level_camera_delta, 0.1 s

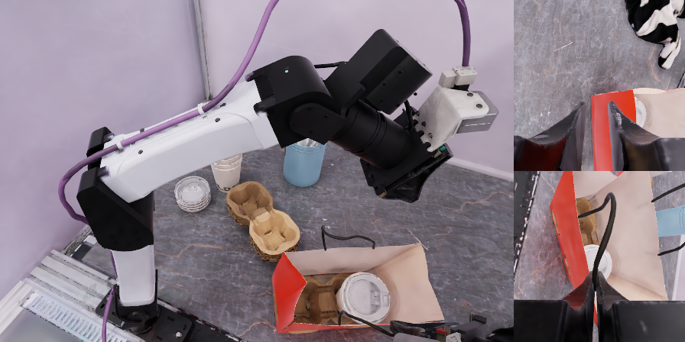R 175 433 130, -66 55 51, 15 -57 81, 3. L 223 371 304, 82 57 4, 4 1 -100, 22. Camera 733, 0 74 67, 100 0 0

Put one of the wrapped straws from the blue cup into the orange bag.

R499501497499499501497 L485495529499501499499
